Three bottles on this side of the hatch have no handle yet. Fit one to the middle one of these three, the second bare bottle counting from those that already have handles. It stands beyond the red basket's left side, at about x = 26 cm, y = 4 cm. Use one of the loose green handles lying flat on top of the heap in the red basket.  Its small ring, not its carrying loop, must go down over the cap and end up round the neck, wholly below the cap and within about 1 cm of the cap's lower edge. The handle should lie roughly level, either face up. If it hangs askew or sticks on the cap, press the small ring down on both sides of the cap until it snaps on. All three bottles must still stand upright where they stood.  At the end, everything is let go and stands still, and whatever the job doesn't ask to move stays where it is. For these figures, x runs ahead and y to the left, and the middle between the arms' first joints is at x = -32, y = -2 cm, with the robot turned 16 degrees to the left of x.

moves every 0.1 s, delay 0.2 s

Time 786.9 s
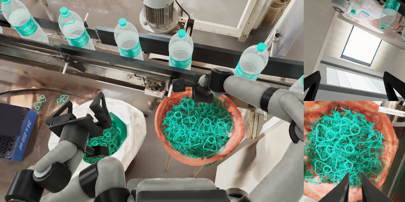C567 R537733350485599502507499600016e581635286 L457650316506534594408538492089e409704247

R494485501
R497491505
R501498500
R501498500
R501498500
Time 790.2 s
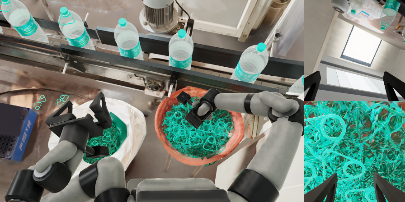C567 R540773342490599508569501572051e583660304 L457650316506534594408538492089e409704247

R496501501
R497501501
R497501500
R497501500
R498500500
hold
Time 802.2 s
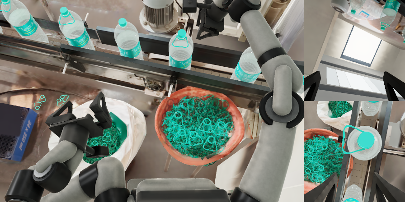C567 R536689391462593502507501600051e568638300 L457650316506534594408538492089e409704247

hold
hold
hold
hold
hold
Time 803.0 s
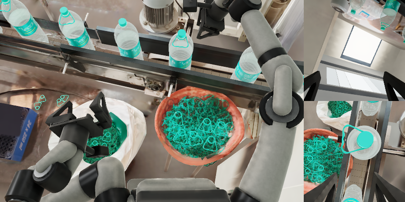C567 R536689392462593502507501600051e568638300 L457650316506534594408538492089e409704247

done
